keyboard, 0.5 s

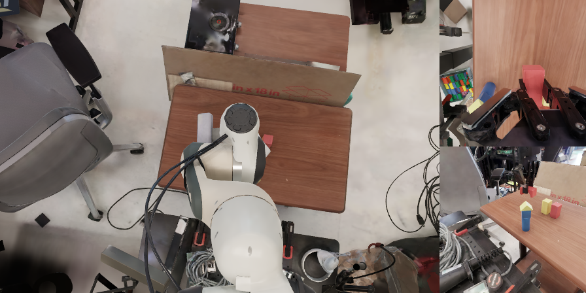R 45 1122 227, -1 100 1, 2 -1 100, 30. Camera 1239, 0 98 21, 100 0 0

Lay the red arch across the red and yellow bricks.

> d51 r1 w25 e5 x30
